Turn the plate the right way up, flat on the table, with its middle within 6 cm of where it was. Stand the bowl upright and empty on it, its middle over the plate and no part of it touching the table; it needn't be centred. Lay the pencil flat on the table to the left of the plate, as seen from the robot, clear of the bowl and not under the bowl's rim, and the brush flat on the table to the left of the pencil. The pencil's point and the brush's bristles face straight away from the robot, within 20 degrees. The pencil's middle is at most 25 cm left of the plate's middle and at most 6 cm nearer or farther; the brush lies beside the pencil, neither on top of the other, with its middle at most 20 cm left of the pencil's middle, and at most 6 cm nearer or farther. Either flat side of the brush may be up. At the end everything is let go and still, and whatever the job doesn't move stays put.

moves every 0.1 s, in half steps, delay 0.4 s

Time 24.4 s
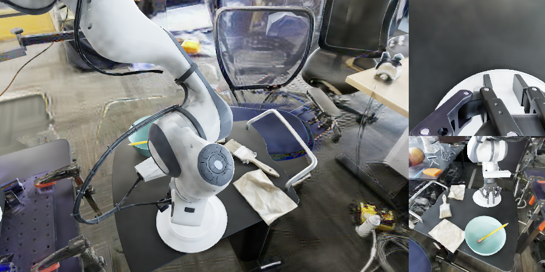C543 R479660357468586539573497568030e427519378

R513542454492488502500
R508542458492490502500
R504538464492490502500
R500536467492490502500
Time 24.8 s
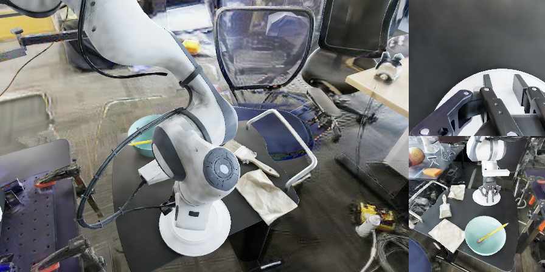C543 R481660354468587539573497568030e428520377

R500534467492490502500
R500500500500500500500
hold
hold
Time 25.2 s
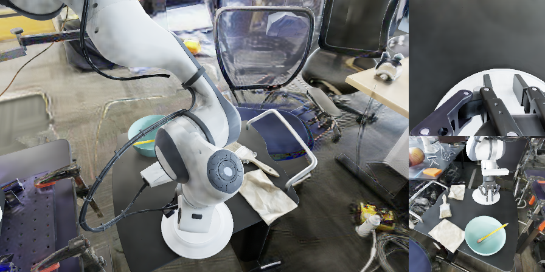C543 R482659353468587538573497568030e429521376

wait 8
R496500502
R493498507500498504500
R491494511
R488492511498498506500
R488490511496498507500
R488488511496498507500
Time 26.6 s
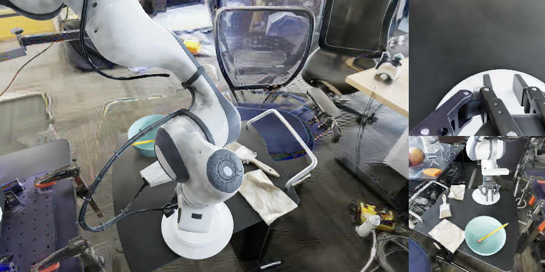C543 R482659353468587539573497568030e429521376

R486490510497498505500
R486490510
R485492509
R484492511
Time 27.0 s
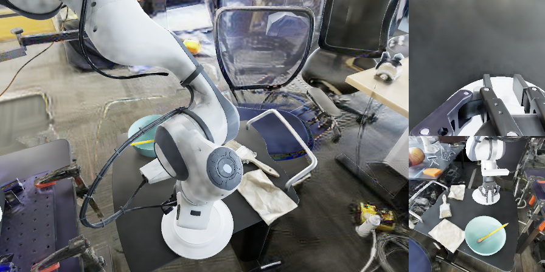C543 R481659356467586539573498568030e428521377

R482492513
R484492514
R487494513
R487498513
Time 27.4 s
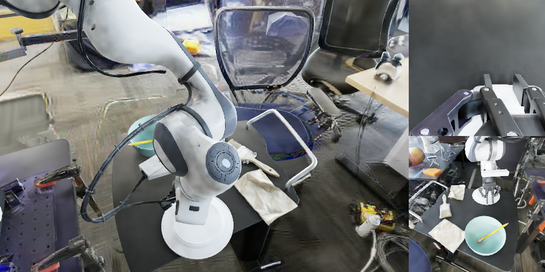C543 R479659357466586538573499568030e426521378

R490504512
R490508512
R491514511
R495518508
